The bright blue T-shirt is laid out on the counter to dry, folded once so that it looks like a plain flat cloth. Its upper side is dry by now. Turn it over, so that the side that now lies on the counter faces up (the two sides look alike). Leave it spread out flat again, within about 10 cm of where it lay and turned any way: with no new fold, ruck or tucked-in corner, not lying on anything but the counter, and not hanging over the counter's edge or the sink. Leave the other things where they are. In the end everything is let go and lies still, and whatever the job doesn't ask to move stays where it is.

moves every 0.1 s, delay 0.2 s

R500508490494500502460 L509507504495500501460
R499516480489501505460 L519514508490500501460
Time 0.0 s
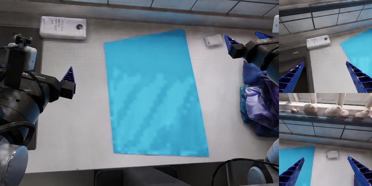C573 R600631329485556581598500519104e614630225 L468635302519557580597499477104e452610186

R498522471484501507460e519497502 L532518514486502501460
R497529464479500508468e526495502 L538524517481502502467
R498533462478499506480 L540527518479503503480
R496533463478499506493 L539528518478503503493
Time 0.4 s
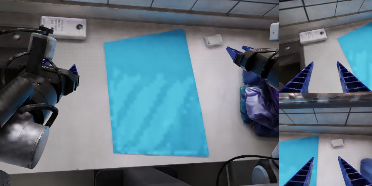C573 R598639319479569569598513517052e617629225 L476643305517571568598497478052e449613201

R494533464479499505500e515496498 L535529517477502503500
R492532467481499504500e519495497 L534528516477502503500
R491534468483498501500 L530528514476502503500e520483569
R488532471484499500500 L527527512476501503500e522477563
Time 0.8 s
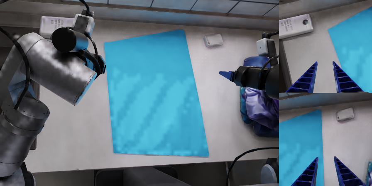C573 R596653304471585545596527512039e622628225 L492655311515590540597494477039e453614234

R484531475486499498500e507498501 L518527510476501505500
R483530479489499495500e508497503 L518527507476501504500
R484524486493499494500 L511522504480500503500
R484519491496499493500 L506518502484500502500e528476532
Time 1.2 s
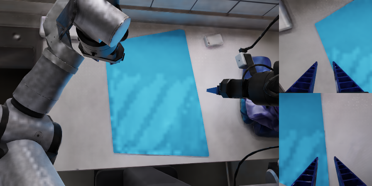C573 R590666293471593525596528506039e625627225 L503667315510599506597491477039e465606258

R485513495498499494500e505497511 L502514501488499502500e520478523
R487510496499499495500e510494513 L497510501492499503500
R495506499500499496500 L499506499496500501500
R498502500
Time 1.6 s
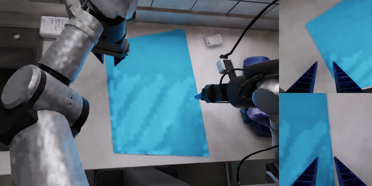C573 R584674289480596519598520505039e625627227 L505674316507599485597490479039e477599270

hold
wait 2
R502502501 L501501500
R503504501 L501502500
R504504500e516493504 L500503500
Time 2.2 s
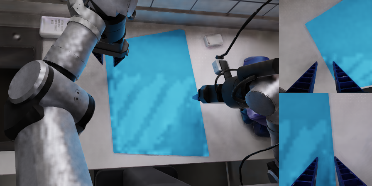C573 R583675289482596519598518506039e627626229 L505675316506598483597490479039e480598272

R504504500e520491505 L500504500
R503504500 L500504500
R502504500 L499504500e497495502
R502504499e513493503 L499503500e496494503
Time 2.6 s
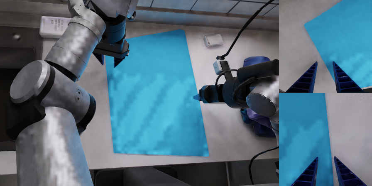C573 R584676290482596519598517505039e632624230 L505676316507598482597490479039e480598272

R501504499e515492505 L496503501
R501504500 L499504501
R499505499 L499505500
R499505499 L499505500
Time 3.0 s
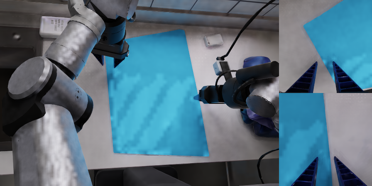C573 R585678290482596519598517505039e635622231 L505677316506598482597490479039e480597273

R500506499e510494503 L499506500
R500506500e511493505 L499506499
R501505500 L499505499
R499505499 L499506499
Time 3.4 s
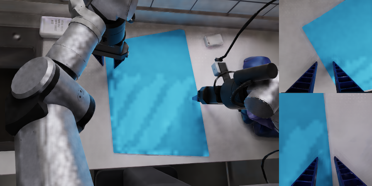C573 R585680290482596519598518505039e637621231 L505679316507598483597490479039e481597273

R500500500 L500500500
R500500500 L500500500
hold
hold
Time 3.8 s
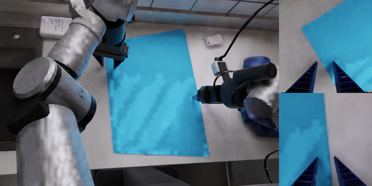C573 R585680290482596520598517506039e638620232 L505680316507598483597490479039e481597273

R500500499500500500461 L500501500500500500461
R500500499500500500461 L500501500500500500461
R500501499500500500476 L498501500500500500475
R498501499500500501491 L503501498500500499489
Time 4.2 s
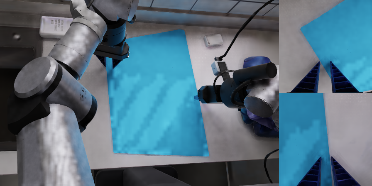C573 R585680291482596520598517506017e638620232 L505680317506598483597490479019e481597273

R498501499500500501491 L503501498500500499489
R498500499500500501491 L503501498500500499489
R498500499 L503501498
R498500499 L503501498
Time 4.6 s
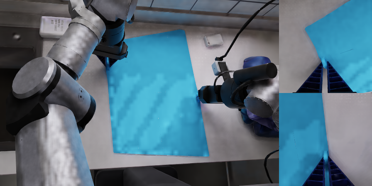C573 R586680290482596520598517505010e638620232 L505680317506598483597491479012e481597273

R498500500 L503501499
R498500500 L503500499
R498500500 L503500499
R498499500 L503500499
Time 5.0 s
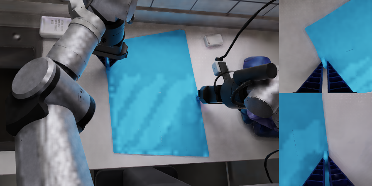C573 R586680290482596520598517505010e638620232 L505680317506598483597491479012e480597272

R498499500 L503500499
R498499500 L503500499
R498499500500496500491 L498500491499497499490
R499499501500493500491 L494499484499494499490
R497498504500489501491 L489499470499490500490
R496497507500485501491 L487498462500486500490
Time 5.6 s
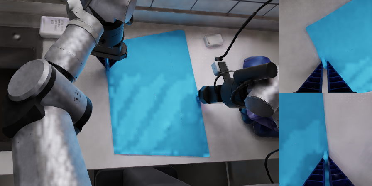C573 R586680290482596519598517509010e639620233 L504680315507598483598490483012e477599270

R493498513501482500491e505487525 L487499456500483499490
R491499518501480500491e501486530 L487499453500481500490e454505460
R487499522501479500491 L490500454500481500490e457499460
R485499523500480500491 L492500456500482500490
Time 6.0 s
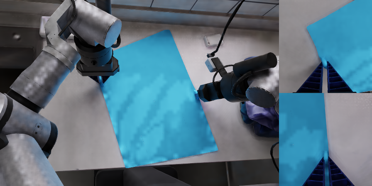C573 R583680294477596514593518532010e640616240 L499679299511598485599490507012e461604257

R482499524500479500491 L495500457500481500490
R480499525501479500491 L497500458500480500490
R477499524501480500491 L501499460500480500490
R476499523500480500491 L503500460500480500490
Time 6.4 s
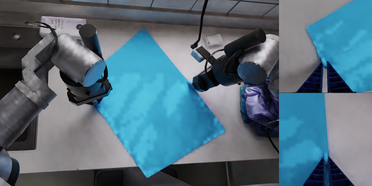C573 R578680303474596506578518560010e634612253 L495679282515598489592490537011e446605241

R475499521500479501491 L508500461500481499490e487497462
R474499519500479501491 L511499461500481499490e491498463
R473499515500480500491 L515499462500480500490
R472499513500480500491 L518499462500480500490
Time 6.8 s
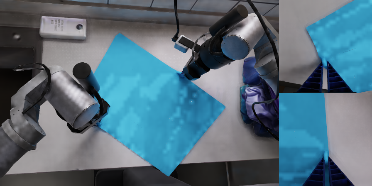C573 R568680312473596497555518582010e623607265 L497679266518598495576490565011e440605224

R471500510500480500491 L522499463500481499490
R471499507500480500491 L525499464500480499490
R474499504500482501491 L525499469499483499490
R477499501500485501491 L523499473499486499490
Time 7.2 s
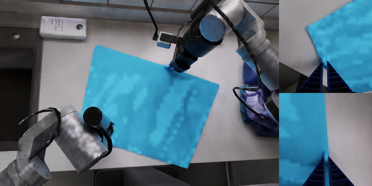C573 R557680317476596489527517595010e608601273 L504680252518598501552489585011e441607209

R483499500500490500491 L517499481500490499490
R486499499500493500491 L513499486499494499490
R492499500500496501491 L507499493
R495499500 L503499496
